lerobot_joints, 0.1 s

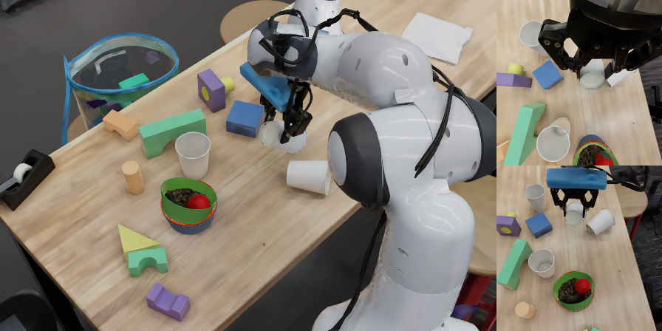R joints -42 9 20 -114 12 120 60, 543 -171 114, 2 24 -97, -100 -3 -3, 58. Camera -187 394 1130, 52 -35 -78, -56 -83 0
{"j1.pos": -41.8, "j2.pos": 9.4, "j3.pos": 20.1, "j4.pos": -114.5, "j5.pos": 12.0, "j6.pos": 120.1, "j7.pos": 59.8, "grip.pos": 66}

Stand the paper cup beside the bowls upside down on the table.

{"j1.pos": -45.1, "j2.pos": 14.1, "j3.pos": 20.6, "j4.pos": -107.1, "j5.pos": 23.1, "j6.pos": 107.4, "j7.pos": 53.5, "grip.pos": 65}
